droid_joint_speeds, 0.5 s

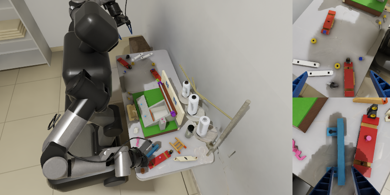R joints 46 -50 -14 -123 110 -43 48, 181 -357 68, 42 26 -87, 54 -84 1, 30. L joints 34 85 33 -70 -49 -88 8, 235 518 283, 31 -53 -79, -87 -50 0, 101. Camera 115 -677 1085, 14 58 -80, 97 -23 0

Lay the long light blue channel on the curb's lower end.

[-0.02, 0.01, 0.02, 0.02, 0.00, 0.00, 0.00, 0.70, 0.00, 0.00, 0.00, 0.00, 0.00, 0.00, 0.00, 0.00]
